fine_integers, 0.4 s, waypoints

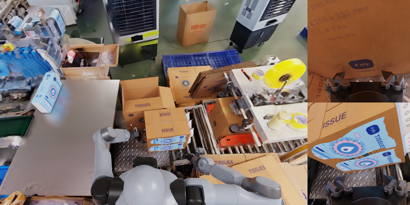R 340 -221 283, 51 44 -74, 11 -88 -45, 90. L 561 64 66, 29 -56 -77, -96 -13 -26, 90. Camera -114 -41 1619, 57 2 -82, 2 -100 -1
33973,-22141,28276,-25511,325,-7409,8980,56082,6380,6642,20041,-19120,9341,8980

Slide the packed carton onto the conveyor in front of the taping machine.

33701,-21996,28287,-25503,285,-7336,8973,56015,3134,7509,19537,-18928,9721,8964
